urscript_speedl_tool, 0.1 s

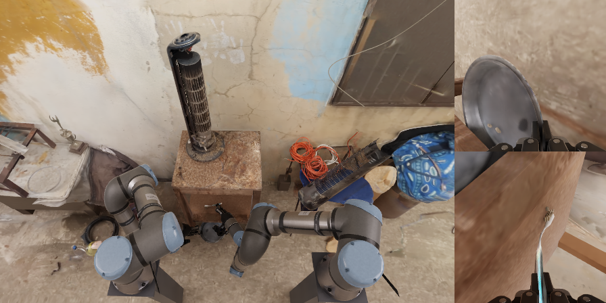R -98 1570 667, -45 40 80, -57 -82 9, 8. L -210 1644 526, 63 77 12, -76 64 -13, 7. Camera 1149, -2 83 56, 100 3 0

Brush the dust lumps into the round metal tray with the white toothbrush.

speedl(in_tool([0.027, -0.010, -0.039, -0.07, 0.14, -0.07]), a=5) # right
rq_move(255) # right
speedl(in_tool([0.000, 0.000, 0.000, 0.00, 0.00, 0.00]), a=5) # left
rq_move(255) # left
